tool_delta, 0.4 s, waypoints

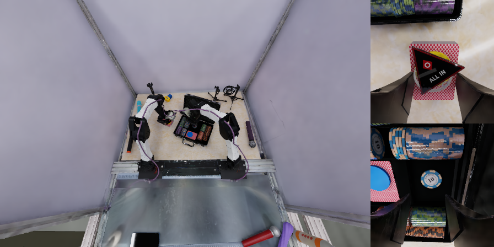R 46 913 510, -28 96 8, 40 4 91, 53. L -190 858 506, 40 89 -20, -43 -1 -90, 62. Camera 978, -4 87 49, 100 4 0

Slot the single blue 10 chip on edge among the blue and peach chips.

R505502501496500498499 L498497501501500500489
